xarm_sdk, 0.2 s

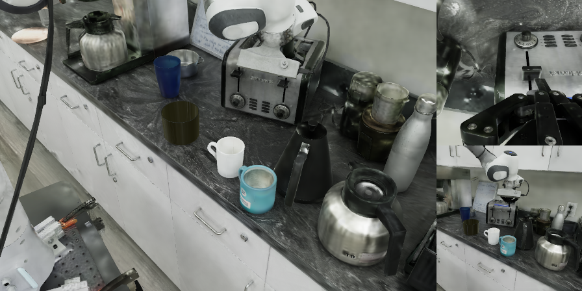R 725 2 412, 43 26 -87, -52 86 0, 0. Camera 88 -651 925, 43 63 -65, 83 -56 0
arm.set_servo_cartesian([724.8, 2.4, 411.8, 179.8, 30.0, -149.0])
arm.set_gripper_position(0)

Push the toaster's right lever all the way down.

arm.set_servo_cartesian([727.8, 2.2, 409.8, 179.7, 30.0, -148.9])
